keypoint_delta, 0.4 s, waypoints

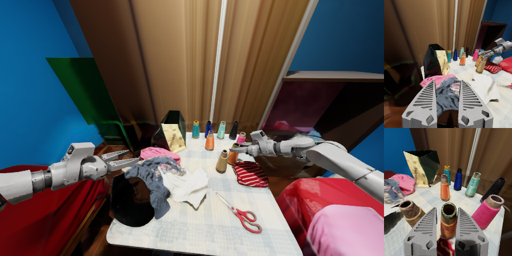R 285 512 529, -51 58 63, 78 0 63, 66. L -293 399 353, 49 46 74, 83 0 -55, 76. Base. Camera 658, 0 56 83, 100 0 0

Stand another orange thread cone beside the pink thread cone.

R501497503518500515483499487 L500500500504500497496500502
